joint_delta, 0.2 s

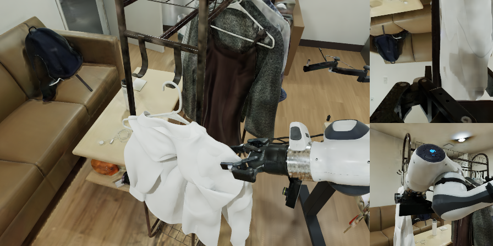R joints -99 -42 112 -93 -22 149 78, 748 290 706, 79 -38 -49, 44 90 2, 64. Camera 840 724 1256, 5 -71 -70, -100 -7 0

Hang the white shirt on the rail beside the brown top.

R481482508520504512486499
